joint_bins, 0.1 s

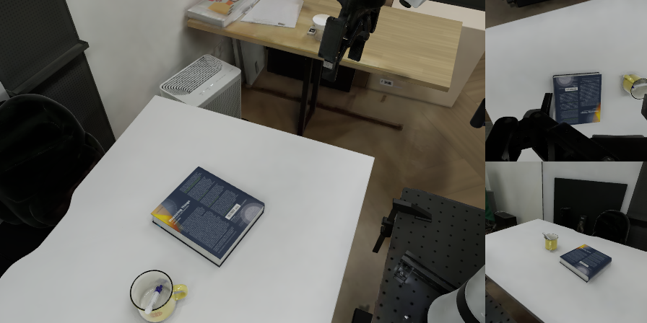R joints -7 -28 -16 -125 1 95 -8, 365 -154 555, 0 15 -99, 24 96 14, 89. Camera 297 411 962, 26 -60 -76, -92 -40 0

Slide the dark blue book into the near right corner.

131 132 128 124 128 137 121 255
